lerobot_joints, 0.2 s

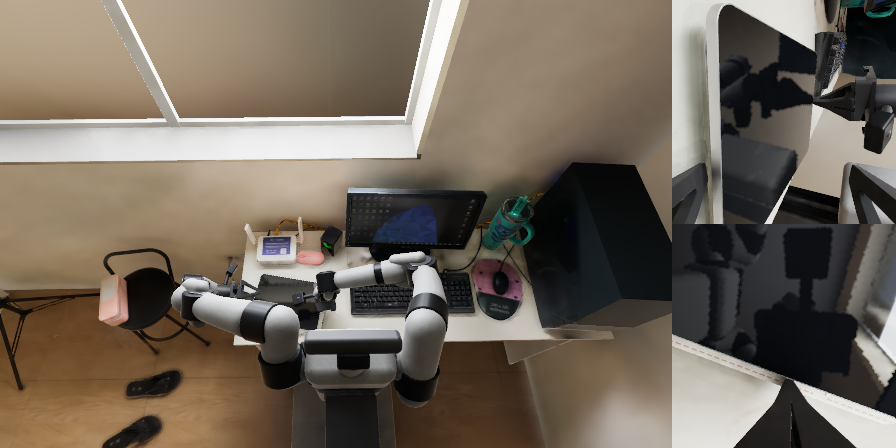R joints -53 10 -92 -102 30 69 -20, 257 72 30, -7 5 -100, 99 16 -6, 0. L joints -50 55 -94 -47 87 27 -88, 292 321 54, 5 -93 -35, -6 -35 93, 88. Camera -145 36 1300, 51 -1 -86, -1 -100 0
{"right_j1.pos": -53.5, "right_j2.pos": 9.5, "right_j3.pos": -91.9, "right_j4.pos": -101.6, "right_j5.pos": 30.1, "right_j6.pos": 69.4, "right_j7.pos": -19.9, "right_grip.pos": 0, "left_j1.pos": -50.0, "left_j2.pos": 55.3, "left_j3.pos": -94.3, "left_j4.pos": -47.4, "left_j5.pos": 86.6, "left_j6.pos": 26.6, "left_j7.pos": -88.4, "left_grip.pos": 98}

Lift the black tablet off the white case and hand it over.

{"right_j1.pos": -53.1, "right_j2.pos": 7.6, "right_j3.pos": -92.0, "right_j4.pos": -100.0, "right_j5.pos": 30.1, "right_j6.pos": 69.4, "right_j7.pos": -20.1, "right_grip.pos": 0, "left_j1.pos": -49.1, "left_j2.pos": 56.1, "left_j3.pos": -91.8, "left_j4.pos": -48.3, "left_j5.pos": 85.3, "left_j6.pos": 26.8, "left_j7.pos": -87.5, "left_grip.pos": 99}
